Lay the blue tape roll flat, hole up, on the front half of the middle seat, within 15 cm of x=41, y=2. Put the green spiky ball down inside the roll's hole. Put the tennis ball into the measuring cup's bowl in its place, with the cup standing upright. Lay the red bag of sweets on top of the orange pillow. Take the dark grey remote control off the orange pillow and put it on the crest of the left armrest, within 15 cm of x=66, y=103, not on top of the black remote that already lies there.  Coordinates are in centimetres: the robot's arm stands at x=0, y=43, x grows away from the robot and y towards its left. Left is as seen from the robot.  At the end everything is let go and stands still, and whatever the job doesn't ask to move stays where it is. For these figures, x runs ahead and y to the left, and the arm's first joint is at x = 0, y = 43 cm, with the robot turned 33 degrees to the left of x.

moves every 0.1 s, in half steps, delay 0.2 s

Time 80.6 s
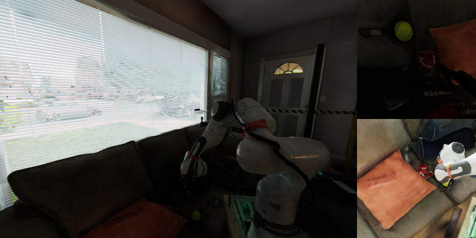C510 R497682464474596490426474438088e565529428

R469518501496500507500
R467516500496502507500
R467516498494502507500
R474516498494502507500
R481516495497502505500
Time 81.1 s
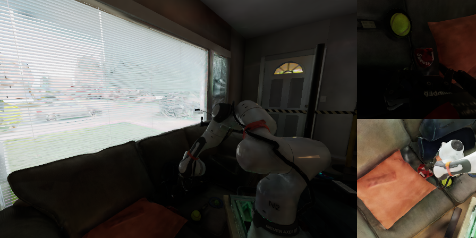C510 R493682466472595488428471437088e566532428

R485516494
R488516491
R487516493
R487516493
R489514493
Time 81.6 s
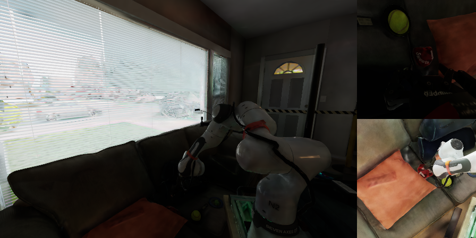C510 R491683467471595487428469438088e567533429

R491510496
R494506501
R495502503
R497500505
R499498504
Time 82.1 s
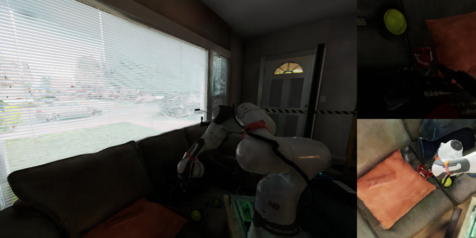C510 R490685465469594486428467439088e566535429

hold
hold
R504500499
R504500499
R504502499
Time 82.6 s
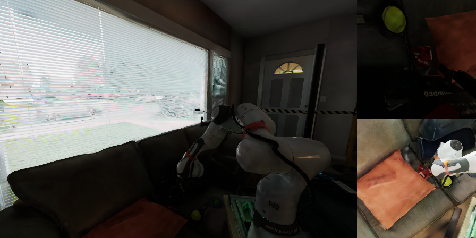C510 R489684466469594487428467439088e566535429

R505500497
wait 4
R487524493498502500500
R476550490
R464572489498506500500
R462572495498506500500
R463572499498506500500
